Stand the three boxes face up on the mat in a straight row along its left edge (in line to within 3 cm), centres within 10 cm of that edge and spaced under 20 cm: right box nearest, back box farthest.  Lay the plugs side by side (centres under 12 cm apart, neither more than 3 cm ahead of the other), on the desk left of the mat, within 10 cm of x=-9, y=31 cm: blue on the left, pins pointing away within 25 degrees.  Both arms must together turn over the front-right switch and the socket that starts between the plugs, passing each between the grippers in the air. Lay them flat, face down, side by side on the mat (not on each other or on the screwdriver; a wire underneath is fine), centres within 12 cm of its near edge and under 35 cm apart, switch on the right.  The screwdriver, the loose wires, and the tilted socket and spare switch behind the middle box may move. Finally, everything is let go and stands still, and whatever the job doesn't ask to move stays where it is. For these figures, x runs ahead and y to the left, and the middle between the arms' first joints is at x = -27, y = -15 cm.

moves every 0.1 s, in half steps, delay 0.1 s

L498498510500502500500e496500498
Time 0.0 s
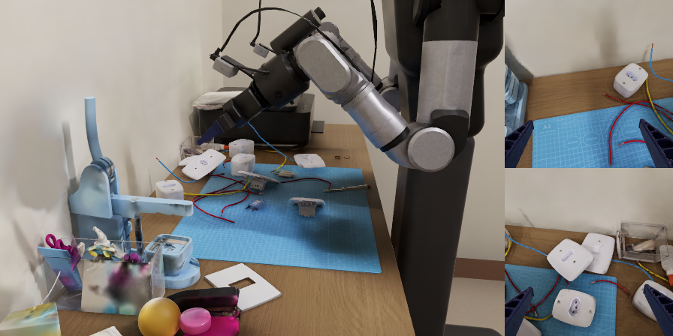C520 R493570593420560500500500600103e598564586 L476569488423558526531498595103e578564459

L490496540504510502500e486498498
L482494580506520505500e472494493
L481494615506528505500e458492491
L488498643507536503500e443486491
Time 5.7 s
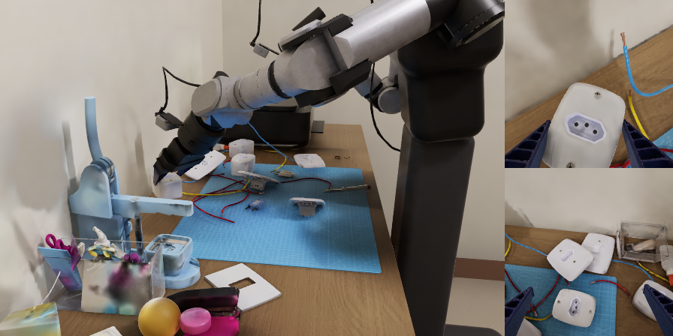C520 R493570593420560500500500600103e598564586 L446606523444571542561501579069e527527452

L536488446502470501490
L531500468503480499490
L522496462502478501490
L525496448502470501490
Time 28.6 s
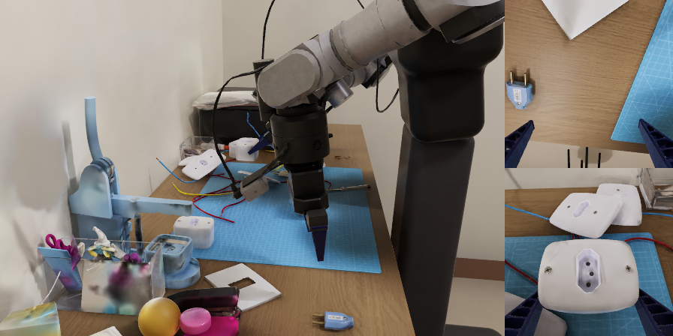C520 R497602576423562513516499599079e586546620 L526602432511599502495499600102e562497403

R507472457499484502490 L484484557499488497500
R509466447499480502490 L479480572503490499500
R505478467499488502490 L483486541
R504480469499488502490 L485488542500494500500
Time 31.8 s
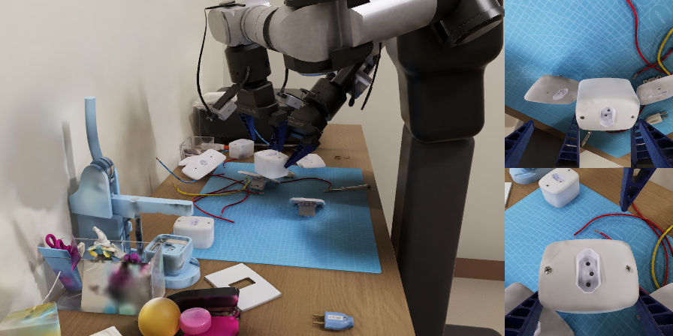C520 R512594521436562456444500583079e572545614 L508580511517598513444499583102e524512444

R499496488 L493496510
R499496488499496502490 L492498507498494499500e494484508
R498496490 L492498507e495482506
R500498491499496502490 L489498506
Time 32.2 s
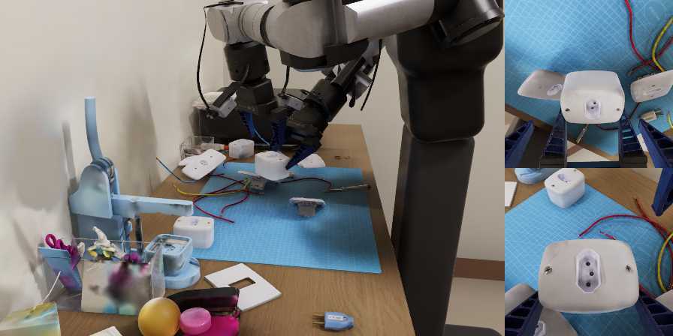C520 R513594519436562455442500582079e572545613 L507580513517598513442500582102e523511446

R500496491 L493500506
R498496495 L496502500
R497496496 L495502497
R497496496 L495500497
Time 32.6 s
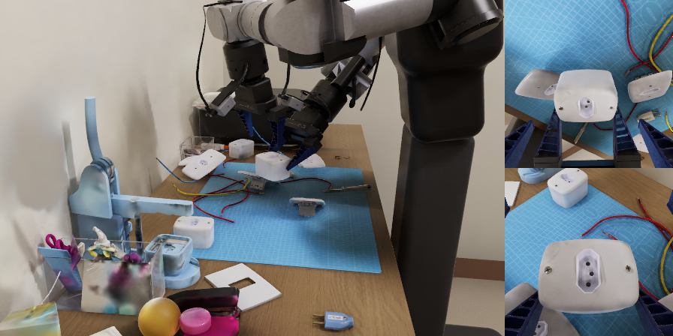C520 R513595519437562454441500581079e572545613 L507579514517598512442500581102e522510447

R497496496 L495500497
R497496496
R499496497
hold
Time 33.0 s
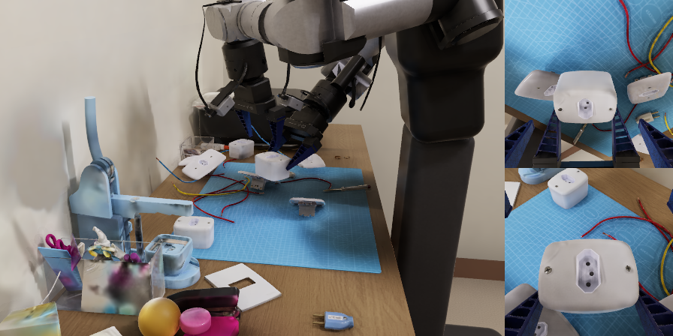C520 R513594519437562454441500581079e572545613 L506580514517598512441500581102e522510447

hold
L503518504
L506538505
L510546502
L508540502
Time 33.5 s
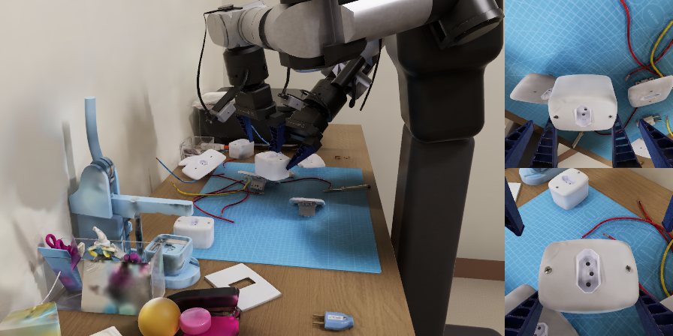C520 R513594518436562453441500581079e572545613 L507584515517598512441500581102e522512447

L507532503
L505526503
L504520502
L502516501
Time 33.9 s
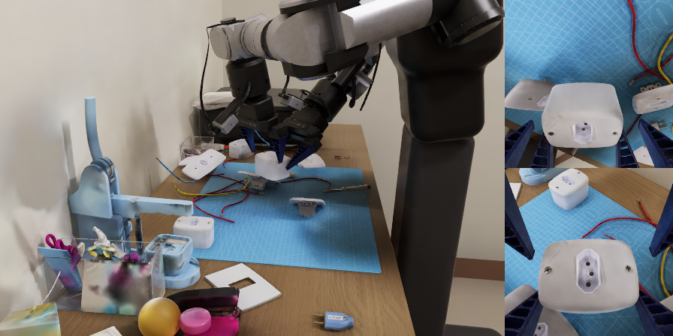C520 R513594518436562453441500581079e572545613 L508590515517598512441500581102e523515448

L502514501
L503514499
L503514499
L502514501
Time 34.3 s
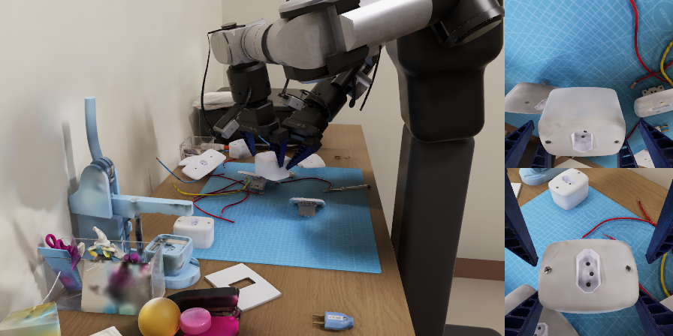C520 R513594518436562453441500581079e572545613 L508592516517598512441500581102e523516448

L504514502
L503508499500498500460
L501504498500498500460
L500502500500500500460
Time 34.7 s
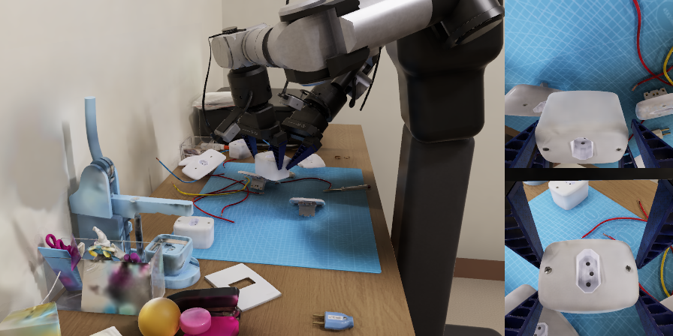C520 R512594519436562454441500581079e572545613 L509594516517598512440501580084e524517449

L499500502502502501460
L499500502502502501460
L499500502502500501460
hold
